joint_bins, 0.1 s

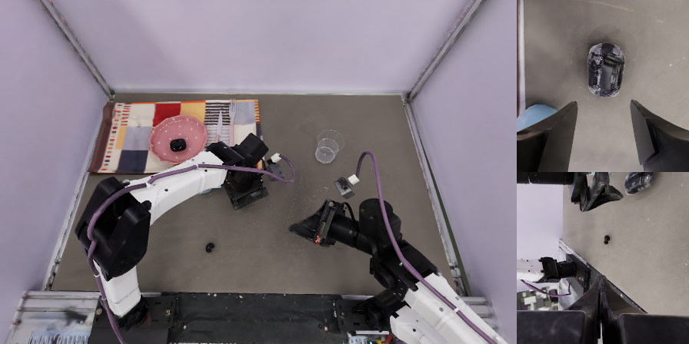R joints 27 45 23 -6 -27 53, 185 -94 167, 48 77 -42, 11 -52 -84, 0. L joints -41 114 85 -48 2 24, 304 55 59, 12 -17 -98, -91 -41 -4, 59. Camera 12 -10 801, 45 1 -89, 1 -100 0

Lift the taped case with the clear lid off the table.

128 128 128 128 128 128 0 128 130 127 131 128 128 168
